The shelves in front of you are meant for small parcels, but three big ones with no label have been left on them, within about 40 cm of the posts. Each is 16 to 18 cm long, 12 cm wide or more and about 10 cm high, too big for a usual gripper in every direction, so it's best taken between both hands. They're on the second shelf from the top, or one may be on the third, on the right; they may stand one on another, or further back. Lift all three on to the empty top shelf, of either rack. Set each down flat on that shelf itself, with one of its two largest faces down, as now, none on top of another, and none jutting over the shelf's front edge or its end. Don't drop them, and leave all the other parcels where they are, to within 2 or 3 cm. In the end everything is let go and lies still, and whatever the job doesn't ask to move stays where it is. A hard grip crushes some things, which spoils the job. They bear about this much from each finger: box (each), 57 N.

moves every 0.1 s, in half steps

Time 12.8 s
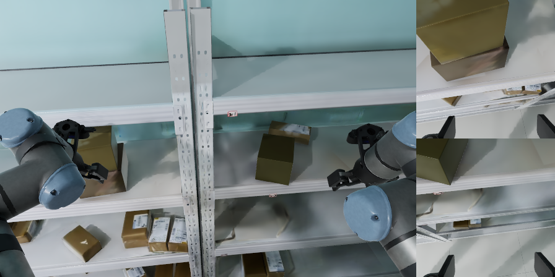C533 R594634384503588547600498498088 L412630391500587550600502496088

R488500502502496498492 L496500501502502500492
R477500505505494497492 L494502501504506503492
R465500507507490495492 L490502502506508503492
R458500510509488495490 L488502502508510503490
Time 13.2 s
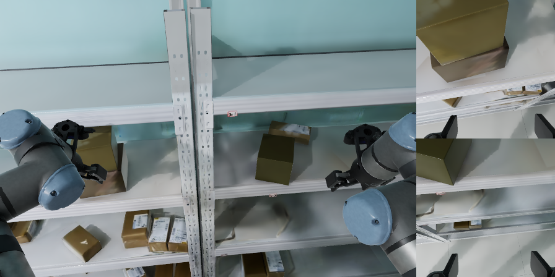C533 R592634384503588548600497501081 L412631391500586551600503494082

R454500511509486495500 L487502504508510503500
R452500511509486493500 L485502504508510503500
R452500511509486493500 L485502504508510503500
R452500511511486494493 L485502504509510505493
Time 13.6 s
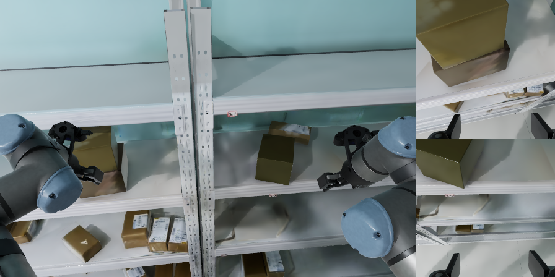C533 R586634385502586551600494506078 L410631392501585553599504490078

R452500511511486494494 L485502504509510505494
R452500511511486494494 L485502504509510505494
R452500511511486494490 L485500504510510504494
R450498510509486495500 L485500504508512503500
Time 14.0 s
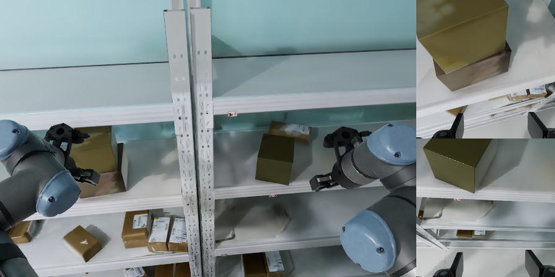C533 R580634387501584555599491512072 L408631392502583556599507486072

R450498510509486495500 L487500504508512503500
R450498510509486495500 L488502502508512503500
R450500510509486493495 L488502502508510503492
R452500509511486494500 L488502502508510503492
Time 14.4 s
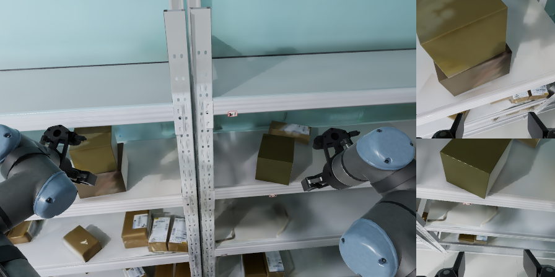C533 R575634388500582558598489517068 L407631392504581558598509482072

R452500509511486494500 L485502504508510503492
R452500509511486494490 L485504504507510505490
R450500510511486494500 L485504504509510505500
R450500510509486493500 L487504504509510505500
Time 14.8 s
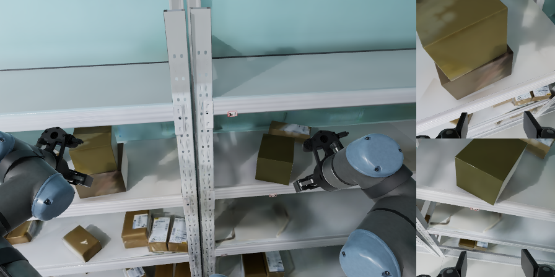C533 R569634389498579562596484523061 L405632393505579561597511478064

R450500510509486493500 L488502502510510504500
R450498510509486495500 L487502504510512504494
R452498511511486496500 L487502504508512503495
R452498511511486496500 L487502504508512503495
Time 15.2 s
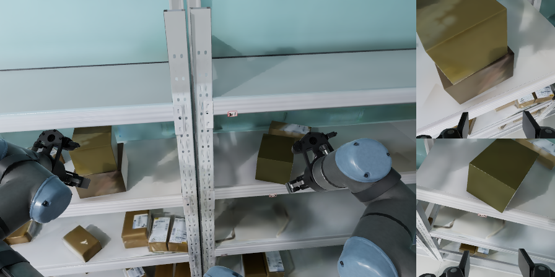C533 R563634390497576564594481527058 L403632393506577564596514474061

R450500510511484494500 L487502504508512503495
R450500508511484494500 L487502504508512503500
R450500508511484494500 L487502504510512504500
R450500508509484493500 L487502504509512505500
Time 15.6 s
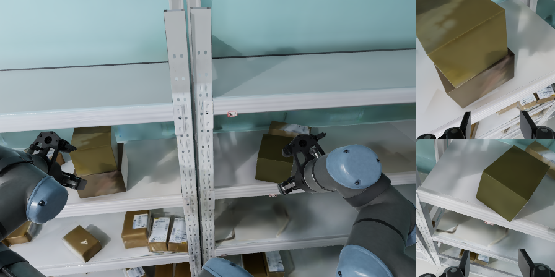C533 R557634391494574567592477533058 L402632394509575566594516469057

R452500509509486493493 L487504504509512505494
R450500510509486493493 L487502504509512505494
R450500510511484494493 L487502504509512505494
R450500510511484494490 L487502504510512504490
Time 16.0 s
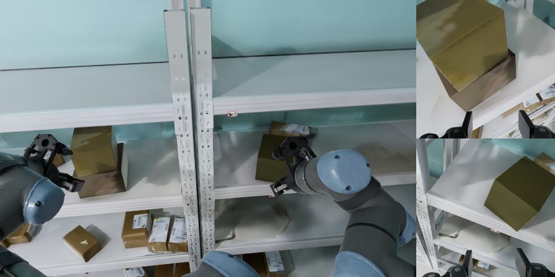C533 R551634392492571570589474537051 L400632394510572568592520465053

R450500510511484494500 L489502504510512504500
R450500510511484492500 L489502506510512504500
R450500510511484492500 L489504506510512504500
R450500508511484492500 L489504506510512504500
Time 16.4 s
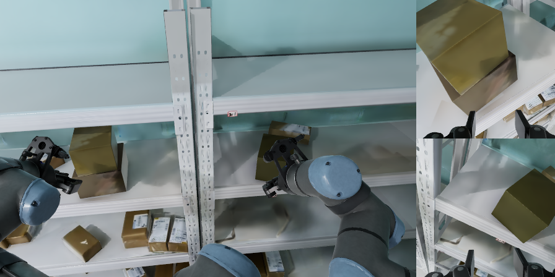C533 R545634394489568573586469542048 L399632395513570571589523462047

R450500508511484494500 L489504506509514505500
R450502508511484494500 L489502506511514506500
R448502508511484494500 L489502506511514506500
R448502508511484492500 L489502506511514506500
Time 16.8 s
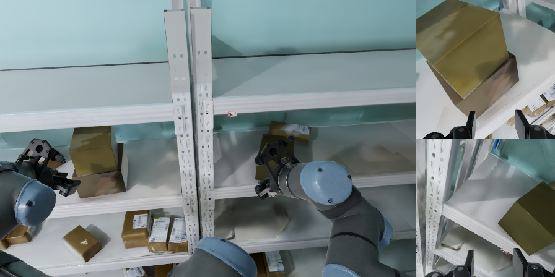C533 R539634395486565575582465546048 L398633396515567573587527457047

R450500508511484492500 L489502506512514504500
R450500508511484492500 L491502507512514504500
R450500508511484492500 L491502507512514504500
R450500508511484492500 L491502507511514506500
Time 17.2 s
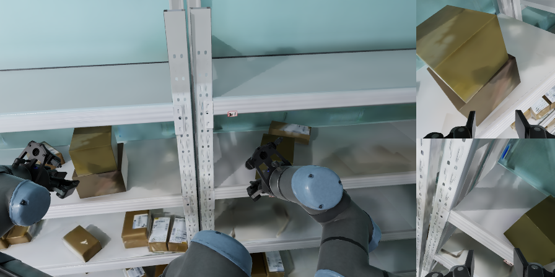C533 R533634396483562577577460549048 L397633396518564575583530454047

R448500508511482492500 L491502507511516506500
R448502508511482494500 L491502509511516506500
R450502508511482494500 L491502509511516506500
R450502508511482494500 L493502509511516506500
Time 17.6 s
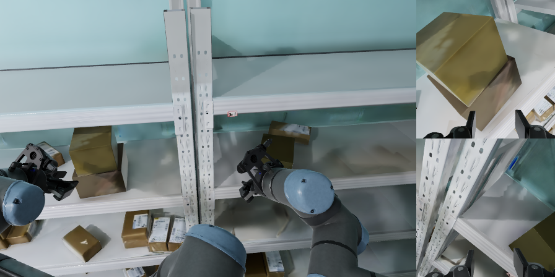C533 R527634397479559578572455553048 L396633397522561576579535450047

R450500508511482492500 L493500509511516506500
R450500508511482492500 L493500509513516506500
R448500508511482492500 L493500509513516506500
R448500508511482492500 L493500509513516506500
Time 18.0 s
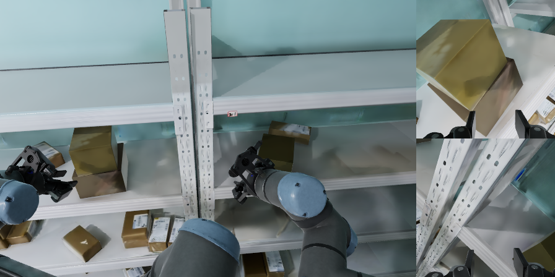C533 R521634398475556579567451556048 L395634398526557578575539446047

R448502508513482492500 L493500509513516506500
R450502508513482492500 L493500509513516506500
R450502508513482492500 L495500509513516506500
R450502508511482492500 L495500509513516506500
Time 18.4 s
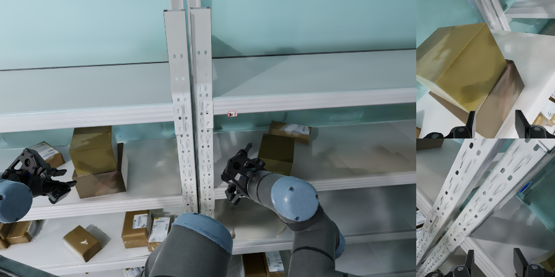C533 R516634399471553580562446558048 L394634399529554579571543444047

R450500508511482492500 L495500509513516506500
R448500506511482492500 L495500509513518506500
R448500506511484492500 L495500509511516506500
R448502508511484492500 L495500509511516506500
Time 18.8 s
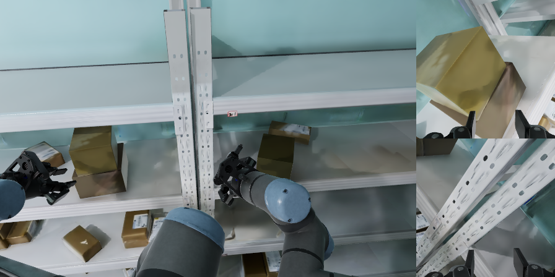C533 R510634400467550580555441559048 L394634400534551579565548441047

R448502508511484494500 L493500509511516506500
R450502508511484494500 L495498507511514506500
R450502508511484494500 L495498507511514506500
R450502508511484494500 L495498507511514506500
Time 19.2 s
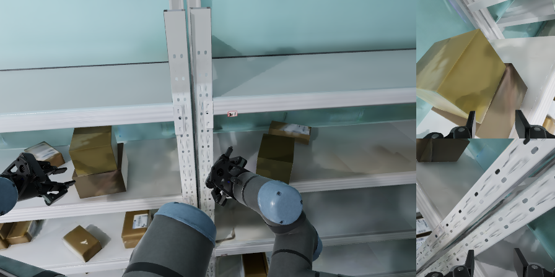C533 R503634401463547580549436560048 L393634402538548579560553440047

R450502508511484494500 L495500507511514506500
R450500508511484494500 L495500507509514505500
R450500510509484493500 L495500507509514505500
R450498510509486493500 L497500508510514504500
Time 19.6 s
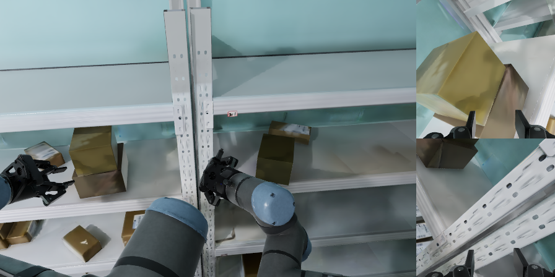C533 R497635402459544580543433560048 L393634402541545579555557439047

R450498510509486493500 L497500508510512504500
R450498510509486493500 L497500508510512504500
R451500513511486494500 L495500507510512504500
R451500513511486494500 L495500507509512505500
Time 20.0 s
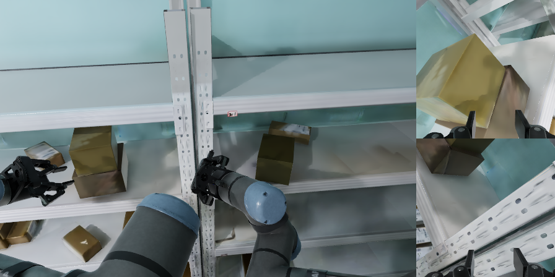C533 R491635403455543579537429560048 L392634403545543578551560438047

R451500513511486494500 L495500507509512505500
R451500513509486495500 L495498505509512505500
R452498511509486495500 L497498506510512504500
R450498510509486495500 L497498506508510503500
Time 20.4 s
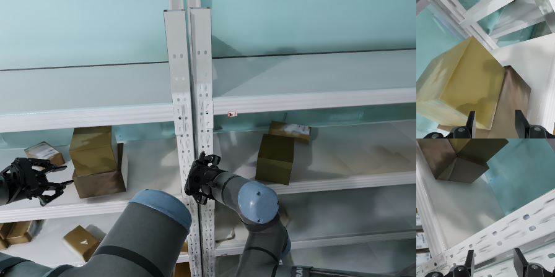C533 R486635404452541578533426559048 L392635404547541578547563438047

R449498512509488495500 L497500506508510503500
R449498512509488493500 L495500505508510503500
R451500513509488493500 L495500505508510503500
R451500513509488493500 L495500505507510505500
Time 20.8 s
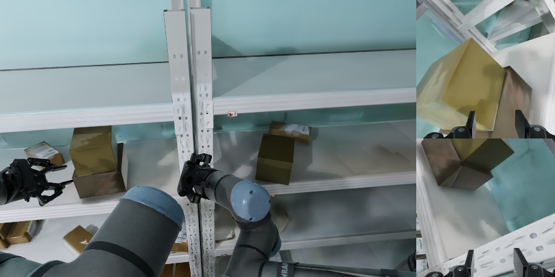C533 R479635406449539576527423558048 L391635404551539577543566438047

R451500513509488495500 L495500505507510505500
R451500513509488495500 L495500505507510505500
R451500513509488495500 L497500506508510503500
R451500513509488495500 L497500506508510503500
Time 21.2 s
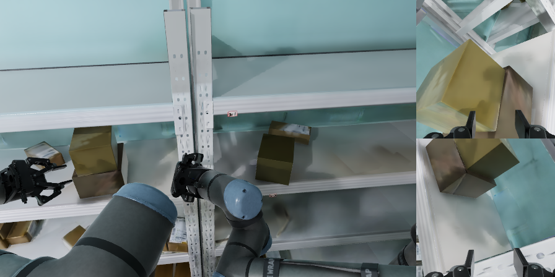C533 R474635407446538575523421556048 L391635405553538576540568438047

R451500513509488495500 L497500506508510503500
R451498513509488495500 L495500505508510503500
R451498513507488495500 L495500505508508503500
R451498513507488495500 L495500503506508503500
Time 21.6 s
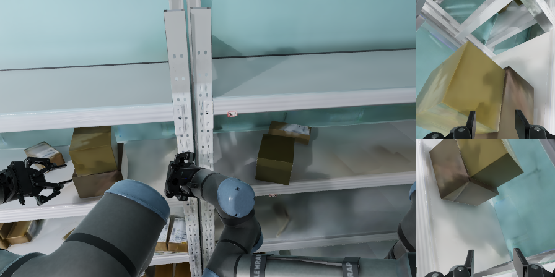C533 R468635408443536574518418554048 L390635406555536575536571439047

R451500513507488495500 L495500503506508503500
R451500513509488495500 L497500504506508503500
R451500513509488495500 L497500504506510503500
R451500515509488495500 L497500504506510503500
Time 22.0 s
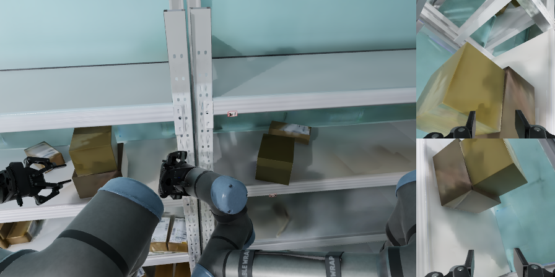C533 R463635409440535572514416553048 L390635406557535574534572440047

R451500515509488495500 L495500503506508503500
R451500515507490495500 L495500503508508503500
R449500514507490495500 L495500505508508503500
R449500512507490495500 L495500505508508503500
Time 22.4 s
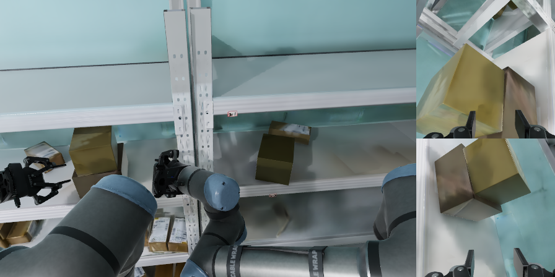C533 R456635411437534570509414550048 L389635406560534573530575441047

R451500513507490495500 L497500506506508503500
R451500513509488495500 L497500504506508503500
R451500513509488495500 L497500504506508503500
R451500515509488495500 L495500503506508503500
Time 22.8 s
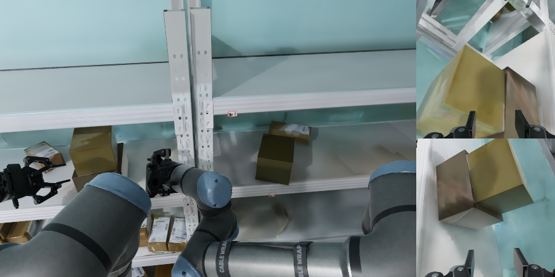C533 R450635413435533568505412548048 L389635407562533572527576442047

R451500515509488495500 L495500503506508503500
R451500515507490495500 L495500503506508503500
R451500515507490495500 L495500503506508503500
R451500513507490495500 L495500503506510503500
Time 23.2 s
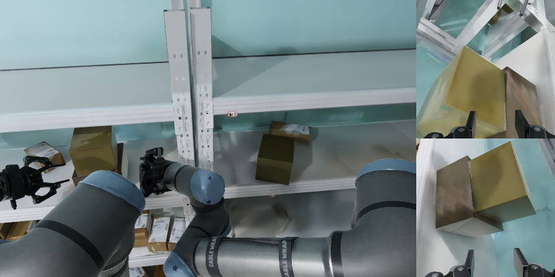C533 R444635414432533566501411545048 L388635407564532570524578443047

R451500513507488495500 L495500503506510503500
R464500511507492497500 L497500504506508503500
R466500511507492497500 L497500504506506503500
R466500509507492497500 L497500504506506503500
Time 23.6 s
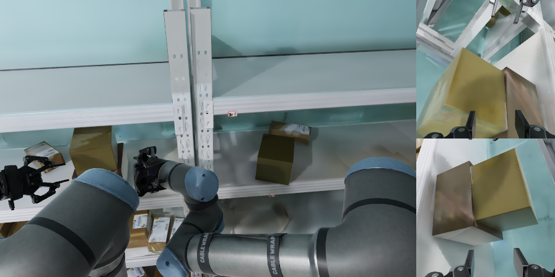C533 R439635415430532564498410543048 L388635408566531569522580444047

R466500509507492497500 L497500504504506503500
R466500509505492497500 L497500504504506503500
R468500509505492497500 L498500502504504503500
R470500510504494499500
